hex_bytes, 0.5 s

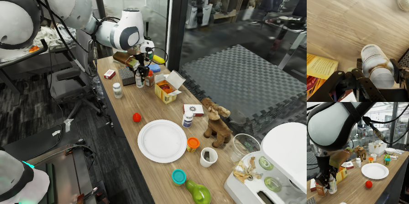R -78 539 704, 3 100 1, -78 1 63, 43. Camera 644, 0 72 69, 100 0 0

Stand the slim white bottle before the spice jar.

7B08B890E80480176CF7E
